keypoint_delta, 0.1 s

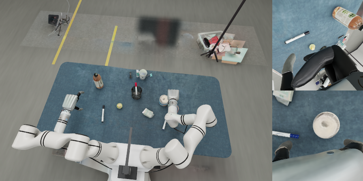R 277 1122 523, -9 99 7, 19 -5 98, 105, tips 1 67 142, -2 163 141, -16 85 90, -29 92 71, -48 91 67. L -362 1035 467, 53 75 38, 8 -49 87, 103, tips 3 70 139, 11 162 138, 21 84 89, 45 91 98, 52 87 60. Camera 1259, 2 88 47, 100 -2 0

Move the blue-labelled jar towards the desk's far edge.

R487512518508499492510505492
